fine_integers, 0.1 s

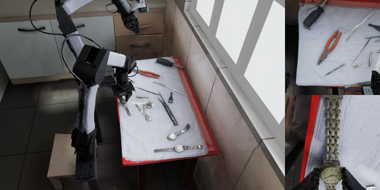R 185 64 22, -1 -2 -100, 97 23 -1, 28. L 280 277 313, 47 0 -88, 2 -100 1, 94. Camera 149 -784 884, 11 71 -70, 99 -15 1
18546,6433,2218,19468,24633,-319,2811,28003,27709,31279,30374,326,7671,9400

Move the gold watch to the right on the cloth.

18640,6545,2502,19480,24642,-98,1768,27991,27696,31289,30368,322,7674,9400
